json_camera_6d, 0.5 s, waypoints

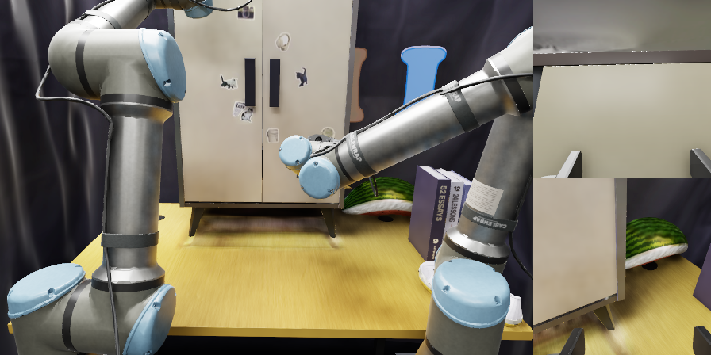R 190 18 1101, 43 23 87, 88 12 -46, 87. L -180 -723 1024, 1 -75 66, 100 1 0, 88. Camera 582, 1 -96 -28
{"right": {"position": [0.190, 0.018, 1.101], "rotation": [0.215, -0.966, 0.147, 0.878, 0.125, -0.463], "gripper": 0.087}, "left": {"position": [-0.180, -0.723, 1.024], "rotation": [0.006, -0.656, -0.755, 1.000, 0.009, 0.000], "gripper": 0.088}}

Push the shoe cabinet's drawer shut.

{"right": {"position": [0.190, 0.018, 1.101], "rotation": [0.217, -0.965, 0.147, 0.882, 0.129, -0.453], "gripper": 0.088}, "left": {"position": [-0.219, -0.618, 0.978], "rotation": [0.006, -0.666, -0.746, 1.000, 0.011, -0.001], "gripper": 0.088}}
